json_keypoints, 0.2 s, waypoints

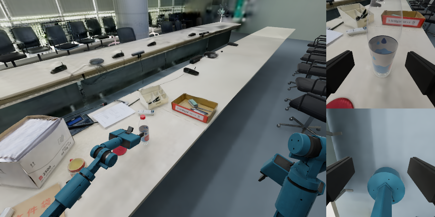R 379 -423 204, 24 0 -97, -68 -72 -17, 72. L 731 158 144, 81 -42 -40, -45 -89 1, 72. Base. Camera 58 1 797, 82 0 -58, 0 -100 0
{"right": {"points": [350.1, -423.0, 320.5, 410.3, -390.3, 211.8, 348.1, -456.3, 196.4]}, "left": {"points": [633.8, 208.5, 191.9, 710.6, 117.1, 144.3, 752.3, 199.1, 143.1]}, "base": [0.0, 0.0, 0.000]}

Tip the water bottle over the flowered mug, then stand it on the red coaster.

{"right": {"points": [350.3, -423.2, 320.5, 410.5, -390.4, 211.8, 348.4, -456.5, 196.4]}, "left": {"points": [632.1, 202.8, 188.8, 709.7, 110.4, 144.6, 752.2, 192.0, 144.3]}, "base": [-0.1, 0.1, 0.000]}
